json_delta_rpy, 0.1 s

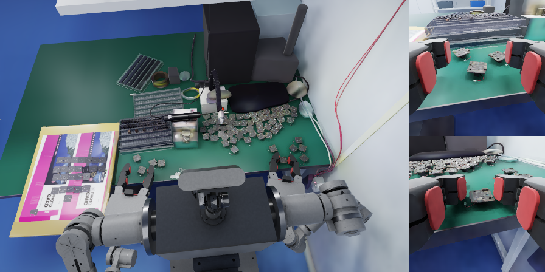R 380 -436 26, 94 -26 -24, -27 -96 -1, 51. L 385 345 59, 95 -17 -25, -19 -98 -6, 106. Camera -160 24 1284, 50 -3 -87, -10 -99 -2

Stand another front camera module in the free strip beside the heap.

{"right": {"position": {"x": -0.5, "y": 0.3, "z": 1.9}, "grip": 0.72}}
